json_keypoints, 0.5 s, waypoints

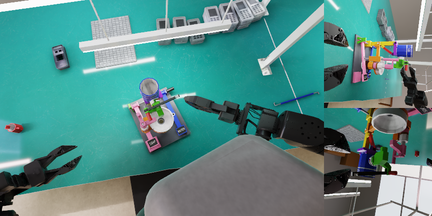R 343 -76 261, 55 82 -17, -4 24 97, 34. L 261 359 152, 35 -91 -23, -93 -36 0, 36. Camera 168 51 861, 27 -6 -96, -21 -98 0
{"right": {"points": [277.3, -174.5, 281.9, 344.4, -82.8, 234.9, 342.2, -70.2, 286.9]}, "left": {"points": [219.1, 467.7, 179.5, 234.6, 348.7, 151.8, 286.9, 368.6, 151.8]}}

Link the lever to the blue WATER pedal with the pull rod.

{"right": {"points": [339.0, -303.8, 179.9, 394.7, -256.2, 81.0, 416.7, -228.2, 121.6]}, "left": {"points": [219.2, 467.7, 179.4, 234.1, 348.4, 151.7, 287.4, 368.8, 151.7]}}
